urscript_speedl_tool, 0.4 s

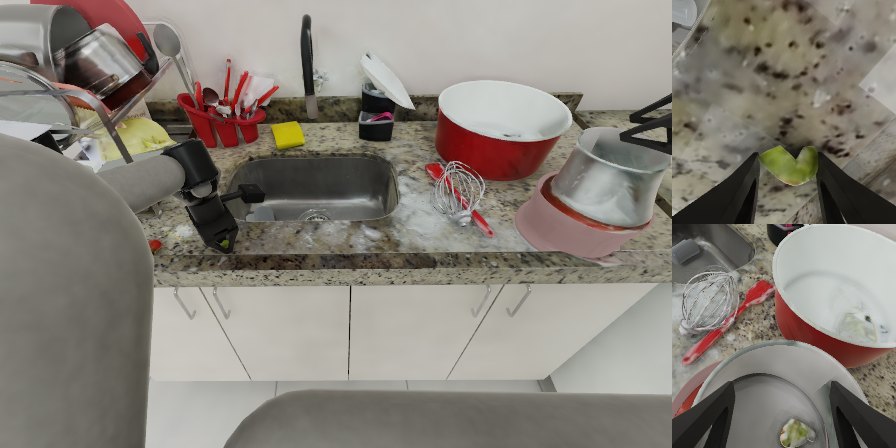R 505 301 516, -60 52 60, 65 -12 75, 60. L -242 520 452, 5 100 2, 58 -1 -81, 35. Base. Camera 532, -1 72 70, 100 2 0

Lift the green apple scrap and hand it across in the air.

speedl(in_tool([0.000, 0.000, 0.000, 0.00, 0.00, 0.00]), a=5) # right
rq_move(75) # right
speedl(in_tool([0.001, 0.001, 0.000, 0.01, 0.00, 0.01]), a=5) # left
rq_move(175) # left
set_base([0.000, 0.000, 0.000])
